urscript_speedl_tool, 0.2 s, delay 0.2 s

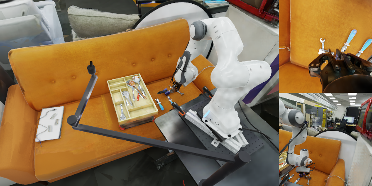R 332 1188 992, 2 100 -3, -75 -1 -66, 28. Camera 1265, 0 78 63, 100 0 0

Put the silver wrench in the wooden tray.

speedl(in_tool([0.005, -0.040, 0.001, 0.01, 0.01, -0.09]), a=5)
rq_move(173)
